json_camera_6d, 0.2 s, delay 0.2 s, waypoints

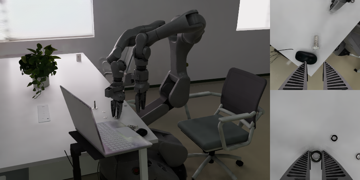R -126 171 1869, -6 96 28, -75 -23 63, 33. L 33 109 1642, 0 94 35, 50 -30 81, 46. Camera 817, 0 -94 -34
{"right": {"position": [-0.126, 0.171, 1.869], "rotation": [-0.664, 0.172, -0.727, -0.745, -0.228, 0.627], "gripper": 0.033}, "left": {"position": [0.033, 0.109, 1.642], "rotation": [-0.867, -0.174, 0.467, 0.498, -0.300, 0.813], "gripper": 0.046}}

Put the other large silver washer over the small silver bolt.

{"right": {"position": [-0.139, 0.140, 1.873], "rotation": [-0.664, 0.170, -0.729, -0.746, -0.228, 0.626], "gripper": 0.029}, "left": {"position": [0.033, 0.109, 1.642], "rotation": [-0.864, -0.169, 0.475, 0.504, -0.298, 0.811], "gripper": 0.047}}
